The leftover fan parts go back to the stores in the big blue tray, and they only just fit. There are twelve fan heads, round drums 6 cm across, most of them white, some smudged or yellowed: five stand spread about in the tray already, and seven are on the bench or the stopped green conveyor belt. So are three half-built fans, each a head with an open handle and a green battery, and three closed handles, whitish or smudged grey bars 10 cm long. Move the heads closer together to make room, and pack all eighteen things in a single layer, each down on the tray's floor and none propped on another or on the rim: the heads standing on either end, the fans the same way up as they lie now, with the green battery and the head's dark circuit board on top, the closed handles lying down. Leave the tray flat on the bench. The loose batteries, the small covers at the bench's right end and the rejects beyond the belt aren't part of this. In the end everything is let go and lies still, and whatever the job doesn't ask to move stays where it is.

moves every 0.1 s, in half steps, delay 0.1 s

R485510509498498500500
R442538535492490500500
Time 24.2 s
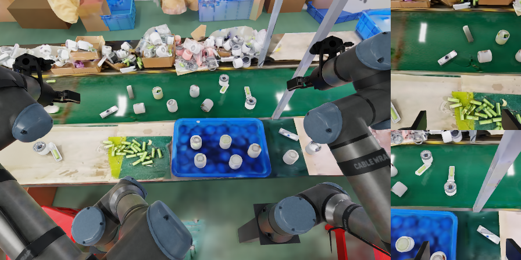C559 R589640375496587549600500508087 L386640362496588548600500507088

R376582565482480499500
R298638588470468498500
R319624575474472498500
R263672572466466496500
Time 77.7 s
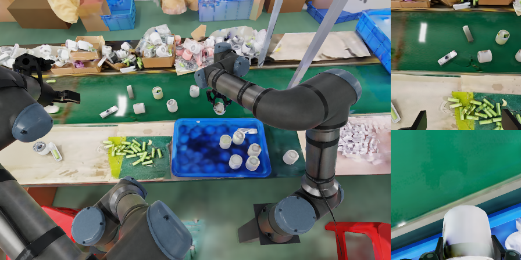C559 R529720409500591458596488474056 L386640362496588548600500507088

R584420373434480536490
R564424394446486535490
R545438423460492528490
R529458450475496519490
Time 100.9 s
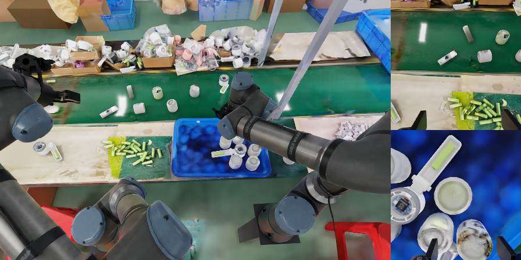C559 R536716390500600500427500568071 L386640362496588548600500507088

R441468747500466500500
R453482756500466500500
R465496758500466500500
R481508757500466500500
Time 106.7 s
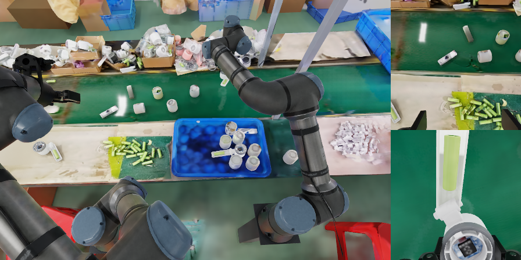C559 R538723483500600500404500527056 L386640362496588548600500507087

hold
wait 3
R496500496
R489494489500504500490
R475488476500508500490
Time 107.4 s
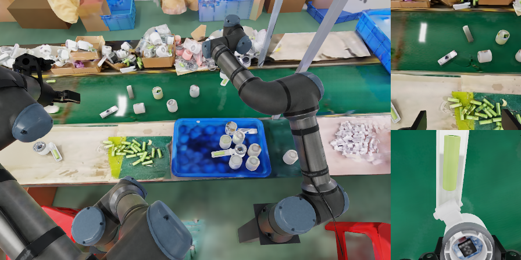C559 R538722483500600500404500527056 L386640362496588548600500507087

R458478459500514500490
R441468440500520500490
R429460420500526500490
R416452399500530500490
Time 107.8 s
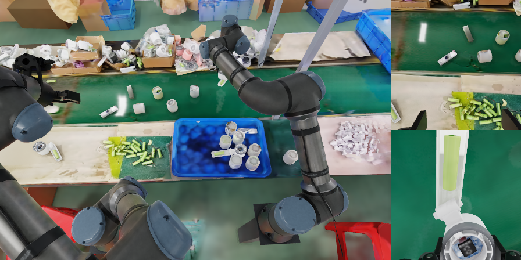C559 R533719478500600500406500533056 L386640362496588548600500507087

R407446378500536500490
R402442356500540500490
R402440336500544500490
R405442318500548500490
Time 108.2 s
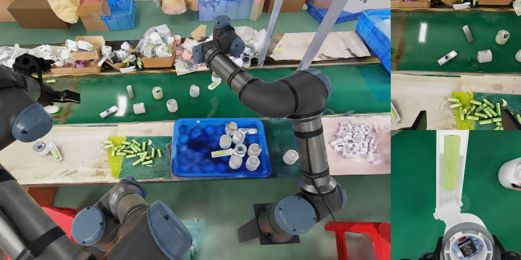C559 R521712463500600500412500547056 L386640362496588548600500507087

R412444300500550500490
R421450285500552500490
R431456274500554500490
R446464262500556500490
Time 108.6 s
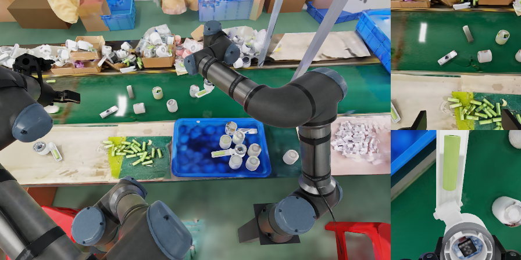C559 R511705440500600500423500564056 L386640362496588548600500507087

R462474257500558500490
R479484252500560500490
R497496253498560500490
R513506256498560500490
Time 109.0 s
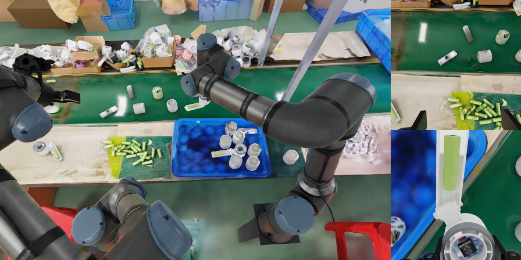C559 R506701410500600501441499581056 L386640362496588548600500507087

R528518263498558500490
R540528274500556500490
R551538287500554500490
R560546301500552500490
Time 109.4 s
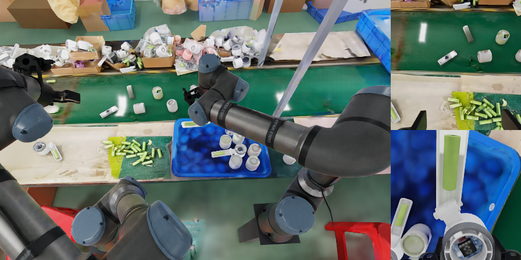C559 R509703382500600500462500592056 L386640362496588548600500507087

R567552318500550500490
R570556336500546500490
R571558354500542500490
R568556374500538500490
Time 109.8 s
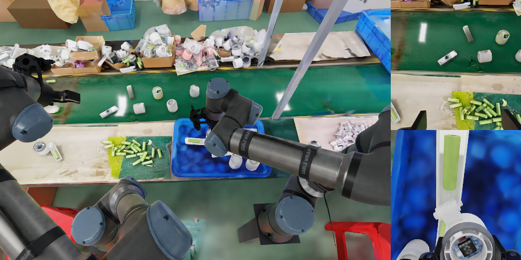C559 R517709361500600500481500598056 L386640362496588548600500507087

R562554394500534500490
R555548413500528500490
R546540433500522500490
R533530452500516498490
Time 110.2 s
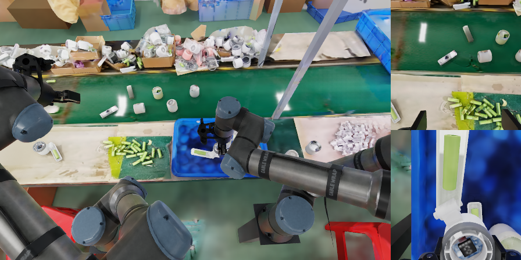C559 R524714348499600500495500600056 L386640362496588548600500507087

R522520469500510498490
R513514483500506498490
R509508490
R504506494
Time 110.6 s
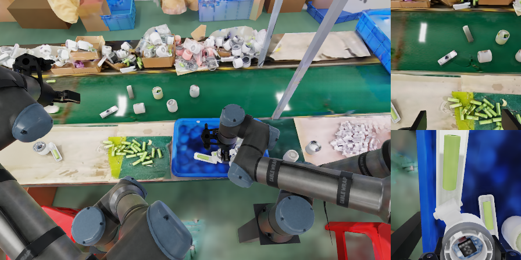C559 R526717345500600500499500600056 L386640362496588548600500507087

R502504498
hold
hold
hold
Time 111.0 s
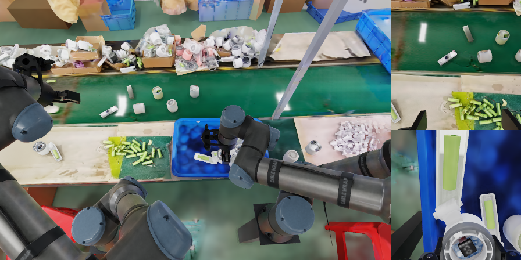C559 R526717345500600501499499600056 L386640362496588548600500507087

R500514500
R500524500
R500534500
R500540500
R500542500
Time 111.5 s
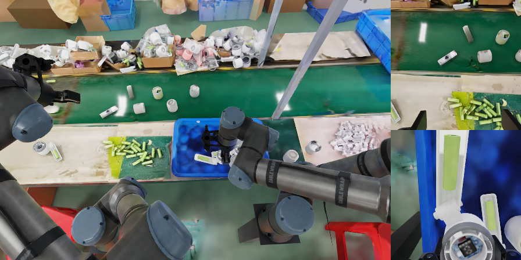C559 R526720345500600501499499600056 L386640362496588548600500507087

R500540500
R500536500
R500532500
R500528500
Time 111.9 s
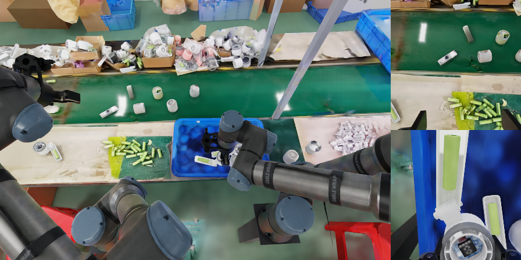C559 R527725345500600501499499600056 L386640362496588548600500507087

R500526500
R500524500
R500522500
R500520500
